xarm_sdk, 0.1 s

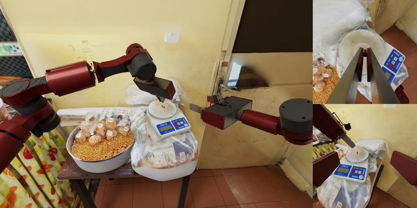R 574 -178 380, 80 55 -23, 56 -83 0, 91. L 679 -27 336, 45 -31 -84, -56 -83 0, 6. Base. Camera 88 -1 697, 84 0 -55, 0 -100 -1
right.set_servo_cartesian([574.2, -178.0, 380.1, 179.2, -76.9, 35.1])
right.set_gripper_position(844)
left.set_servo_cartesian([678.9, -27.0, 336.0, 179.9, -32.8, -34.3])
left.set_gripper_position(55)
base.move(0.0, 0.0, 0.0)

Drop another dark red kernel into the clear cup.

right.set_servo_cartesian([574.3, -178.2, 380.1, 179.2, -77.0, 35.0])
right.set_gripper_position(847)
left.set_gripper_position(27)
